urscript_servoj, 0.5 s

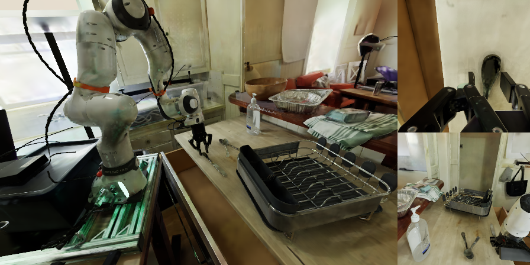R joints 68 21 -29 -149 -21 160 130, 340 211 24, 9 -27 -96, 94 33 -1, 37. Camera 286 -556 514, 5 90 -43, 99 -10 -11
servoj([1.1897, 0.3589, -0.5136, -2.6052, -0.3619, 2.7968, 2.2661])
rq_move(146)

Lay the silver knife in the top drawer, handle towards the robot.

servoj([1.1666, 0.3977, -0.4904, -2.5918, -0.3314, 2.8379, 2.2610])
